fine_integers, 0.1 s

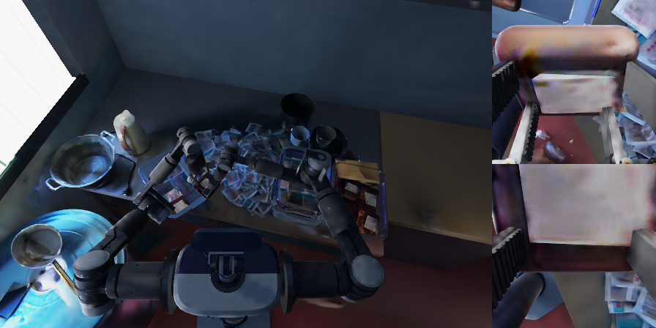R 470 109 185, 18 25 -95, 82 -57 0, 63. L 499 147 222, -7 -10 -99, 82 -58 0, 73. Camera -128 -27 1410, 51 -3 -86, -1 -100 2
46979,10937,18544,-26330,-13690,-4161,6282,49929,14660,22229,27293,14166,-1676,7291

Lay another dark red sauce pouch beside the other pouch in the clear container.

46979,10941,18551,-26334,-13688,-4165,5246,49812,14846,20128,27373,14214,-1666,7384
